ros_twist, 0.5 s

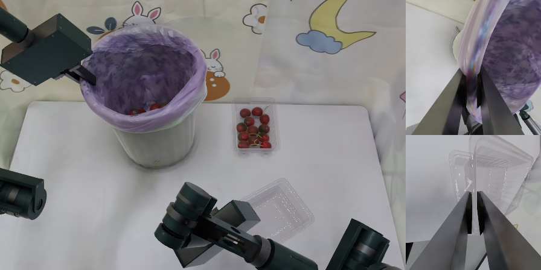R 296 -89 122, 29 -42 -86, 51 -69 52, 6. L 555 265 277, 12 -46 -88, 23 -85 48, 8. Camera 63 -33 942, 49 5 -87, 10 -100 0

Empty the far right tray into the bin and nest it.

right_twist: {linear: {x: 0.007, y: 0.008, z: -0.058}, angular: {x: -0.10, y: -0.10, z: 0.03}}
right_gripper: {position: 0.004}
left_twist: {linear: {x: 0.000, y: 0.000, z: 0.000}, angular: {x: 0.00, y: 0.00, z: 0.00}}
left_gripper: {position: 0.003}
